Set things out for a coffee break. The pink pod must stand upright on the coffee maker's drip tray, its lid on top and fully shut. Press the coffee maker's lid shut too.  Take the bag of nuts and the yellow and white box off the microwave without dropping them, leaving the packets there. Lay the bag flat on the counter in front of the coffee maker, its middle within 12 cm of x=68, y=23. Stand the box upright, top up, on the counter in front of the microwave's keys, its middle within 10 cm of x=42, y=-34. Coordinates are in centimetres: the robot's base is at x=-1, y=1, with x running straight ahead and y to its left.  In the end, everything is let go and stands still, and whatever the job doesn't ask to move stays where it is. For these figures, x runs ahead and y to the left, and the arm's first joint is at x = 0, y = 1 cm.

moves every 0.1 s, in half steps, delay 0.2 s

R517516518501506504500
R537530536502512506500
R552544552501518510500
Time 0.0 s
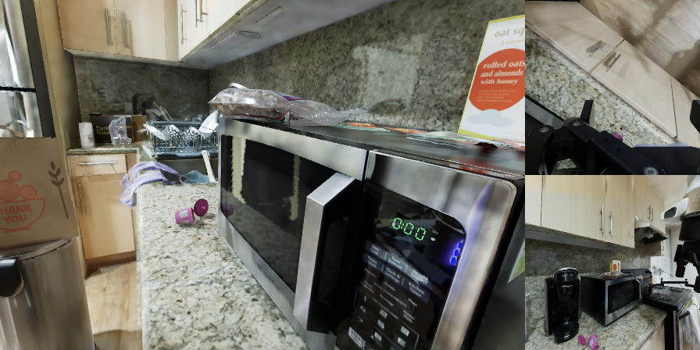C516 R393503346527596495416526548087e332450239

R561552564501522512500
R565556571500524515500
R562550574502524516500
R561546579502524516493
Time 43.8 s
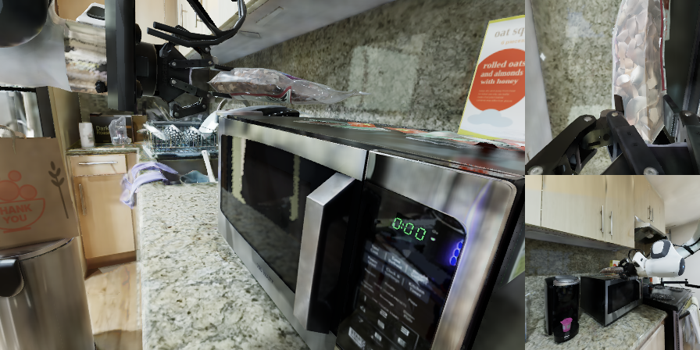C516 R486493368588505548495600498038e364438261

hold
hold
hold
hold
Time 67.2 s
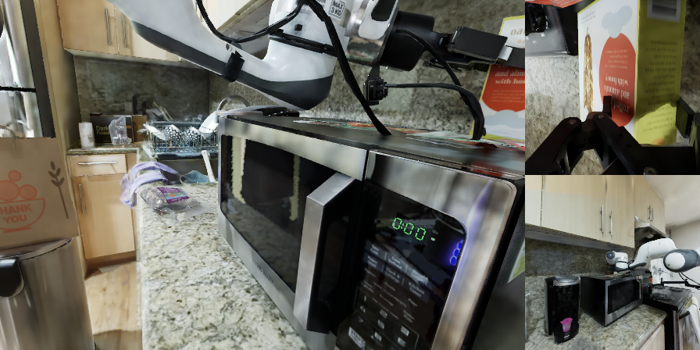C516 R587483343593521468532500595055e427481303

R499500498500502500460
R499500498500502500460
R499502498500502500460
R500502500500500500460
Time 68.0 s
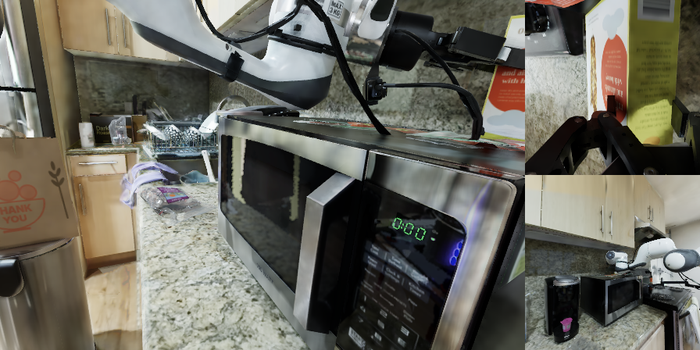C516 R587483343592521468533500594049e427481303

hold
R496486501
R492472502
R488458503
R485444504
R485448504
R486456502
R489466499
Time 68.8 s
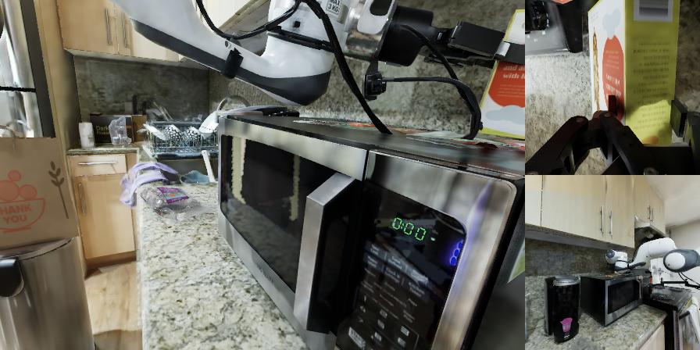C516 R586480344592521468533500594048e427480303

R491472496
R493474496
R493474496
R493476498
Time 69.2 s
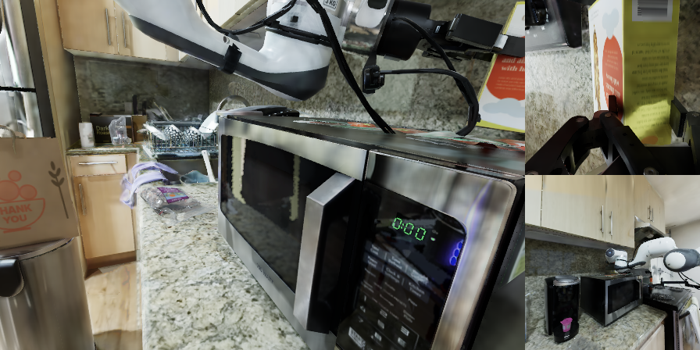C516 R585479344592521468533500594048e426480303

R495482497
R496492499
hold
R499508498
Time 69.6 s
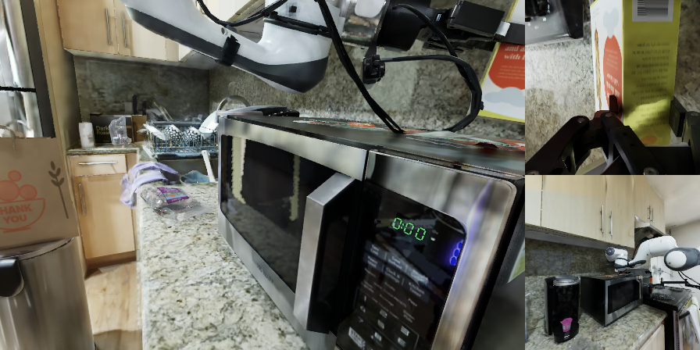C516 R585475344592520468533500594047e426479303

R501508498
R501508498
R501504498
hold
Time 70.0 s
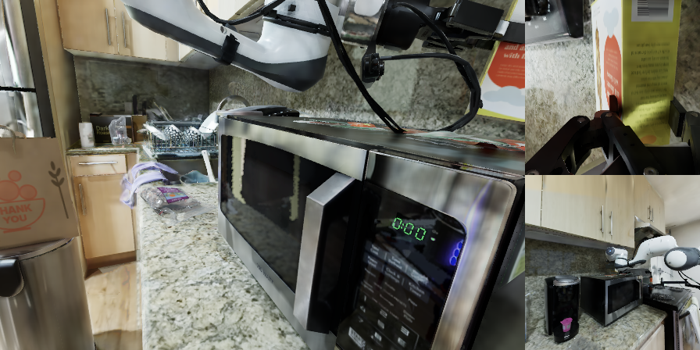C516 R585476344592521468533500594046e426479303

hold
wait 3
R470496496498504492490
R441492489496508486490
R412488482494514479490
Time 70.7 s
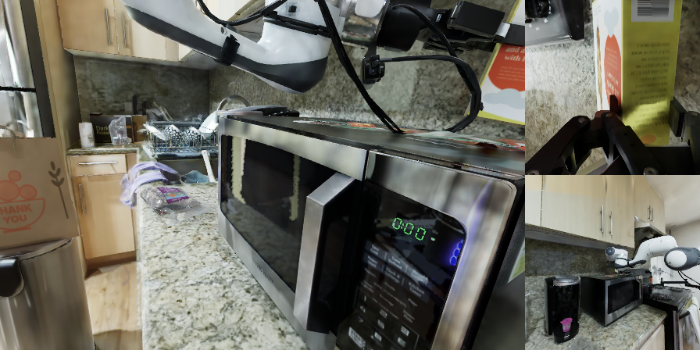C516 R585477344592521467533501594046e424477303

R416488481495514483490
R406490474497516488490
R402494467499516490490
R394494462499518490490
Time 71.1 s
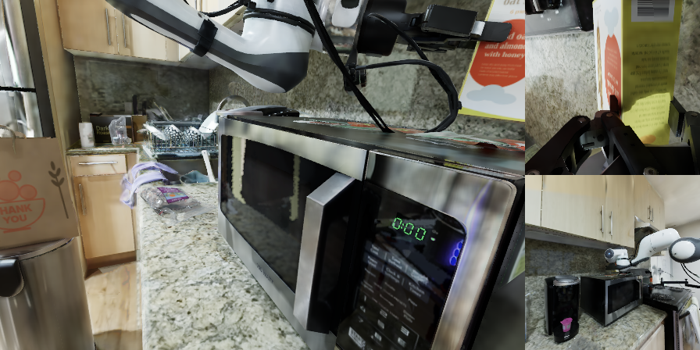C516 R575475344592512462538501592046e417468303

R412496468500514492490
R411496468498514494490
R408494467498514494490
R399494465498516494490
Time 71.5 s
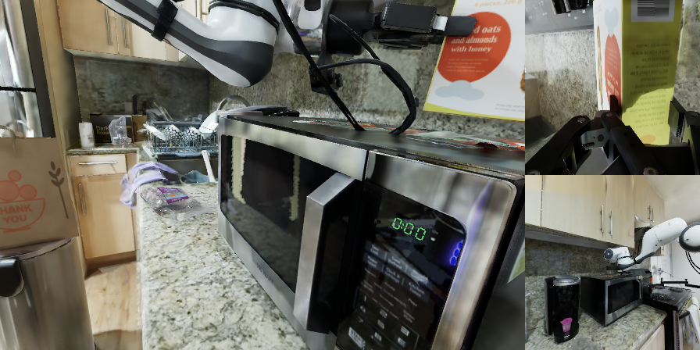C516 R561475341589510455546500589046e406458302

R418492473500512494490
R415492471500512494490
R414490465500514492490
R407490461498516492490
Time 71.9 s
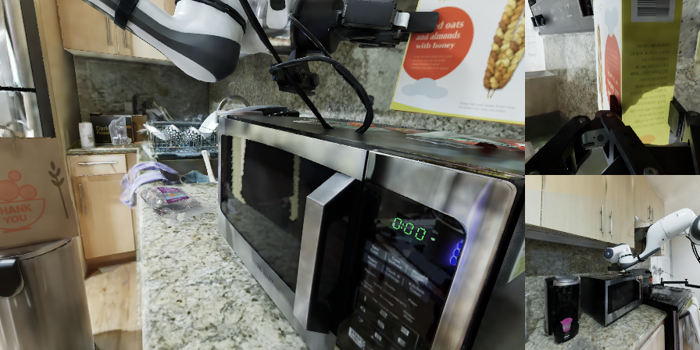C516 R549475338585510449551500586046e398452299

R423490469498512492490
R422490465498512494490
R419490460500514494490
R413490453500516492490
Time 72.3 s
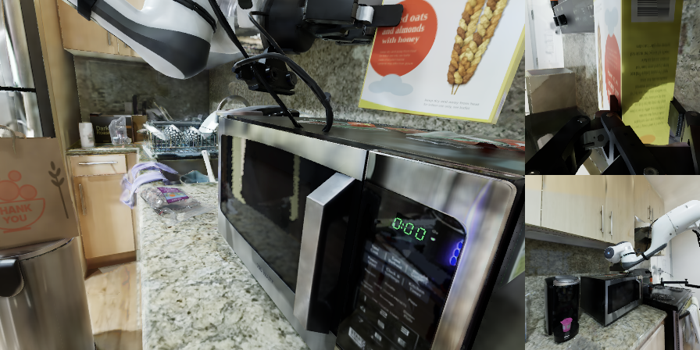C516 R537475333582509443557501582046e392447296

R428490464500512494490
R427492460500512494490
R425492454503512495490
R417494446503516495490
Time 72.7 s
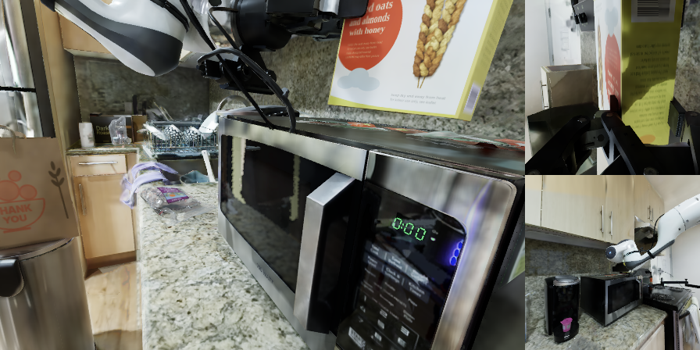C516 R526475328578507438562501578046e386444292

R432494454503512495490
R429496453503512495490
R426496448503514497490
R420498441503516497490
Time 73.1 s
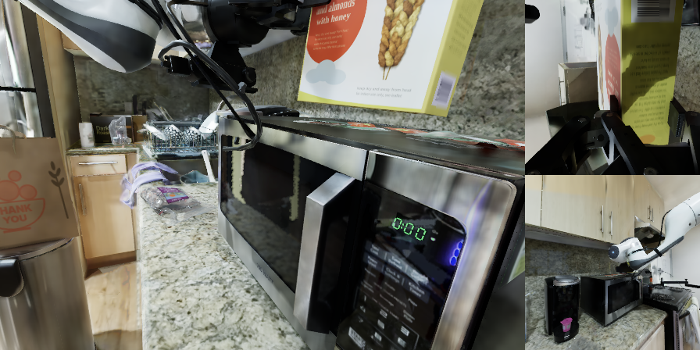C516 R516474321574506434567501575045e381441287

R433496452503512497490
R433498452503512497490
R428500449503514497490
R420502443503516497490
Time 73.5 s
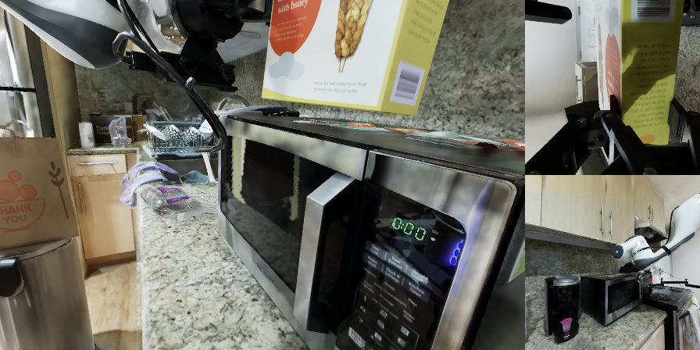C516 R506475314570506429571501570045e375439281

R436502455503512497490
R438514455503512495490
R437528453503512495490
R432540448503514495490
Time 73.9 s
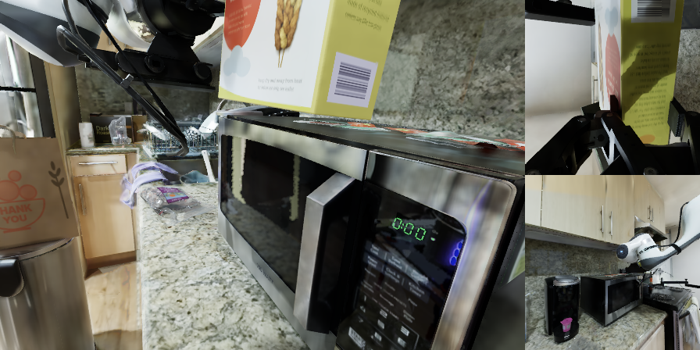C516 R496476307566506425575501566045e371438277

R446534463503512497490
R459546472503510497490
R471560479503508495490
R476576480503508495490
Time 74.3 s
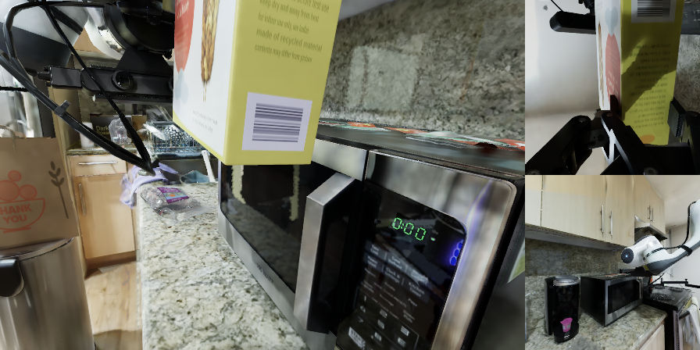C516 R489482302563506422578502563045e369438274

R483562484503508495490
R494566493503506495490
R504572501503506495490
R512586505501504496490
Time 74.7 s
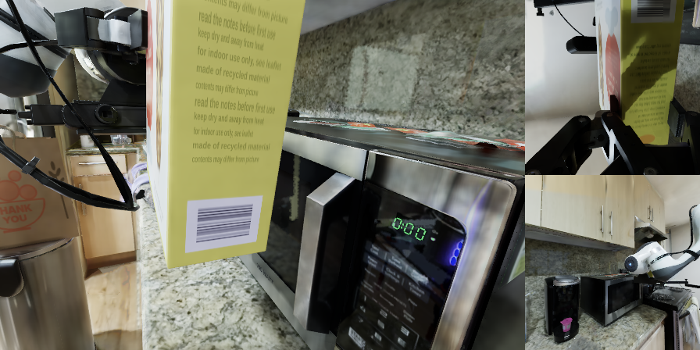C516 R485494298561506421579501561045e369438275

R517574508
R521580509
R525584508503504497490
R527594507505504496490
